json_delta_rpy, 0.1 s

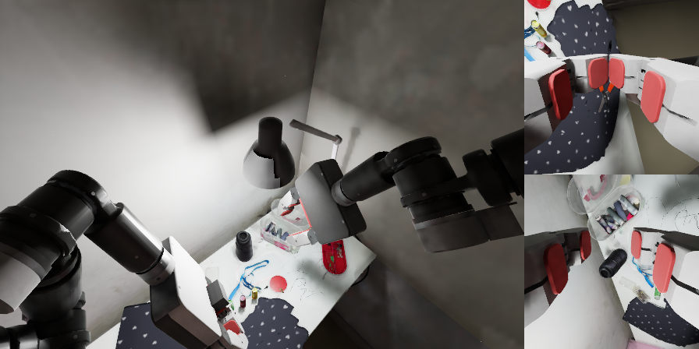R 447 -83 180, 34 26 -91, -86 -30 -41, 60. L 183 37 165, -17 -38 -91, -88 -36 31, 7. Base. Camera 77 -1 757, 69 -2 -72, -1 -100 1

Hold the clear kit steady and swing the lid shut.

{"right": {"position": {"x": 1.4, "y": -2.0, "z": 1.0}, "rotation": {"roll": -0.8, "pitch": -1.1, "yaw": 1.9}}}
